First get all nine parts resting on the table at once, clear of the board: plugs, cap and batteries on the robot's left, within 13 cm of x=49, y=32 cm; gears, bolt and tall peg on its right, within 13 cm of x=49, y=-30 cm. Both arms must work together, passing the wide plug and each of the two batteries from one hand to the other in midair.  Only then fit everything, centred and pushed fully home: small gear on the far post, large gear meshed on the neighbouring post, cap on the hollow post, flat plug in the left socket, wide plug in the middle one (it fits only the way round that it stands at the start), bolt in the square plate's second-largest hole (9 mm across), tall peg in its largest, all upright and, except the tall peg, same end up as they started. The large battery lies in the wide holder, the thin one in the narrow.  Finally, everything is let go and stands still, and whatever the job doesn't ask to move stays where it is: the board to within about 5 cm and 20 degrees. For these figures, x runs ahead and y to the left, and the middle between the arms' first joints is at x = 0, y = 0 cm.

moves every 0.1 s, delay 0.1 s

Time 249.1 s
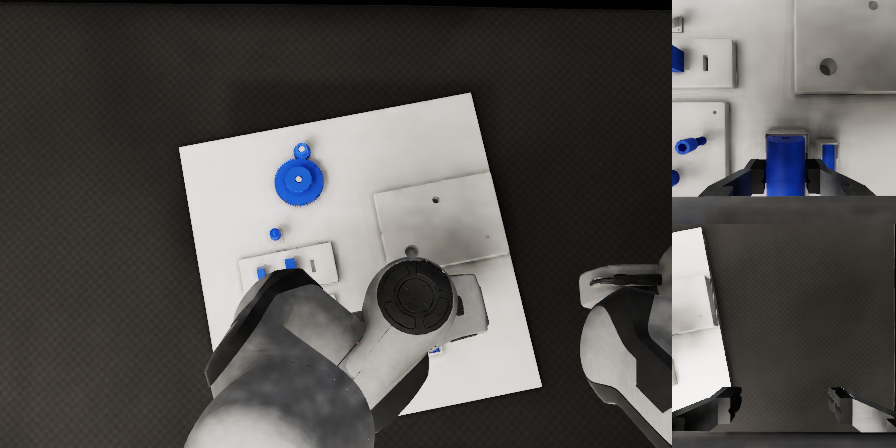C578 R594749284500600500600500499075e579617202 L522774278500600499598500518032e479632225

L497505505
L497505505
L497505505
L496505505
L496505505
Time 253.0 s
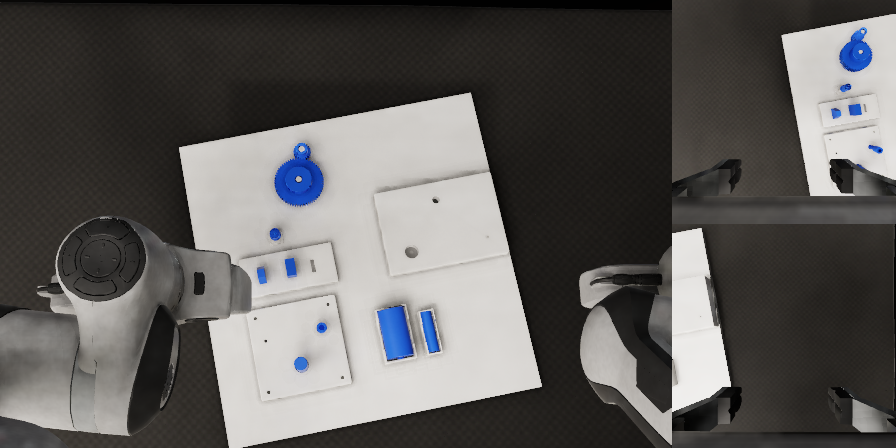C578 R594749284500600500600500499075e579617202 L456750283498600501600502501078e452616202

L495498504
L499499504
L500499504
L500499504
L500499504
L499499504
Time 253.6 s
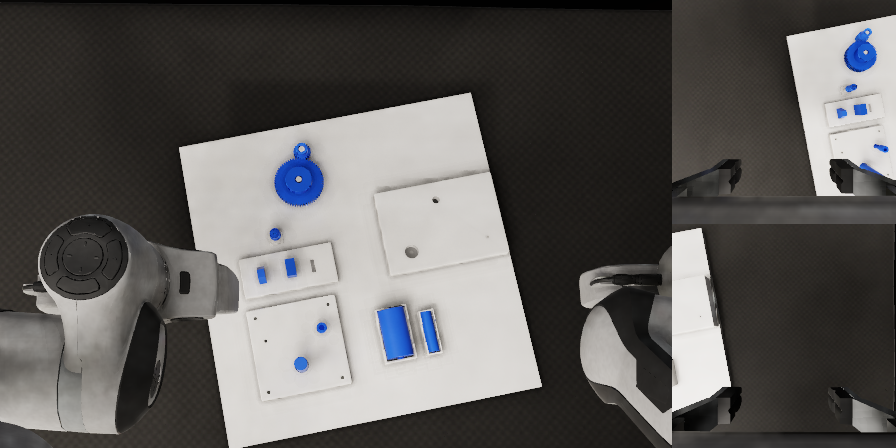C578 R593749284500600500600500499075e579617202 L454749284499600501600501500078e451616202

L499499504
L499499505
L499499504
L499500503
L500501502
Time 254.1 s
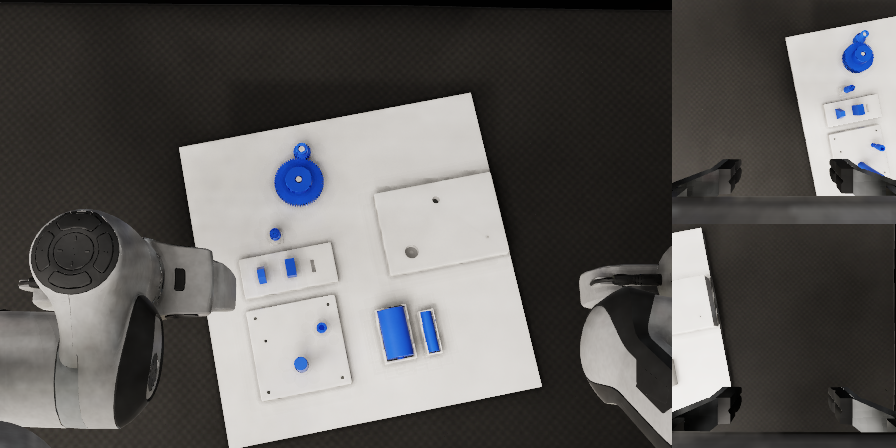C578 R593749284500600500600500499075e579617202 L453749284500600500600500499078e451616202

hold
L500502500
L500502500
L500502500
L500502500
L500502500
L500502500
L500502500
L500502500
L500502500
L500502500
L500502500
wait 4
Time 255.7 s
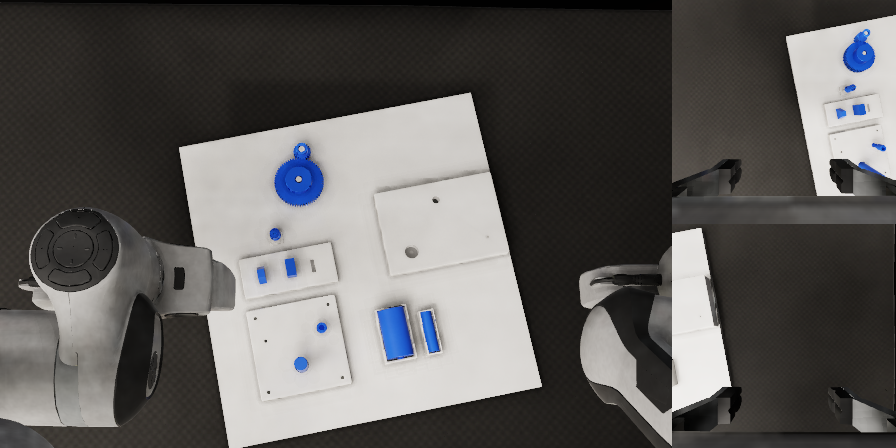C578 R593749284500600500600500499075e579617202 L453749284500600500600500500078e451616202

hold
hold
hold
hold
hold
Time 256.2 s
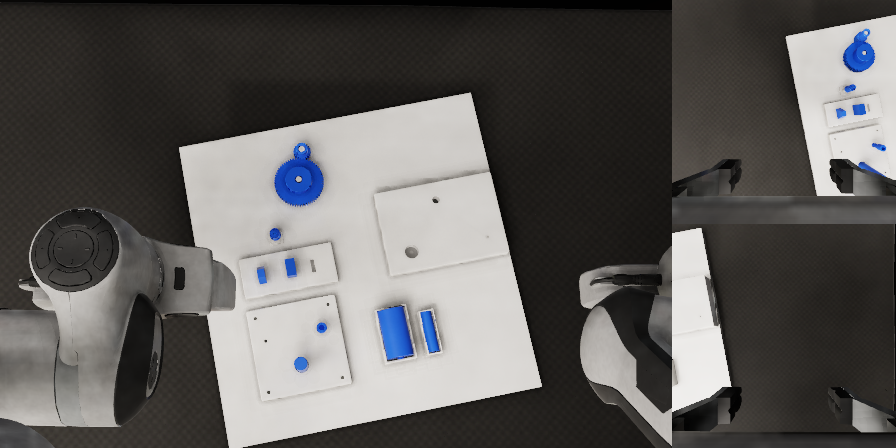C578 R593749284500600500600500499075e579617202 L453749284500600500600500499078e451616202

hold
hold
hold
hold
hold
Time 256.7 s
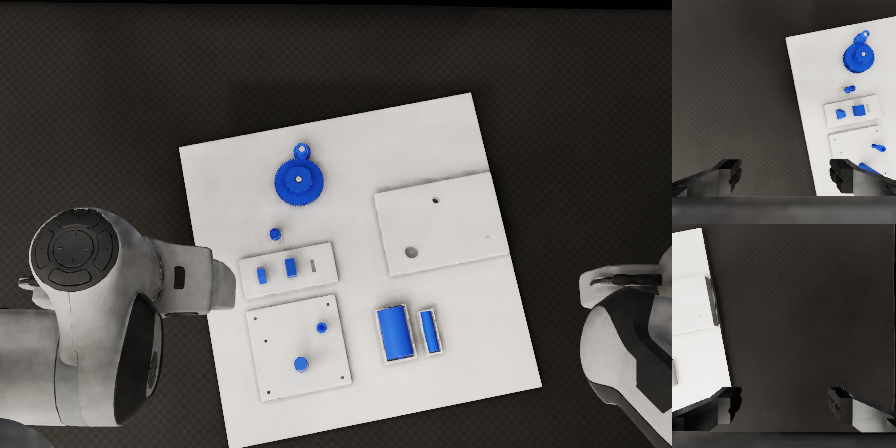C578 R593749284500600500600500499075e579617202 L453749285500600500600500499078e451616202

done
